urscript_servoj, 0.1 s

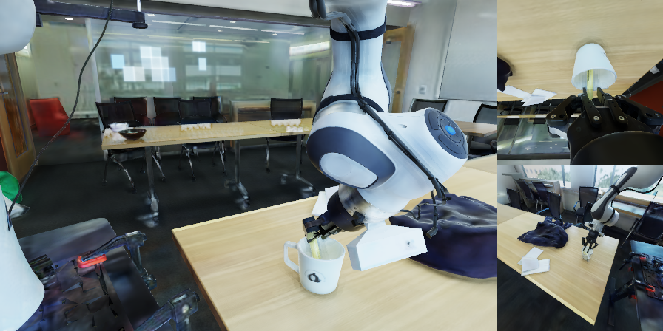R joints -59 49 37 -122 27 151 -130, 533 -69 106, 20 63 -75, -95 30 0, 31. Camera 85 -397 416, 60 75 -28, 78 -62 0
servoj([-1.0313, 0.8579, 0.6507, -2.1259, 0.4794, 2.6335, -2.2618])
rq_move(166)

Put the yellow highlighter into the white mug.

servoj([-1.0219, 0.8520, 0.6413, -2.1268, 0.4696, 2.6243, -2.2568])
rq_move(164)
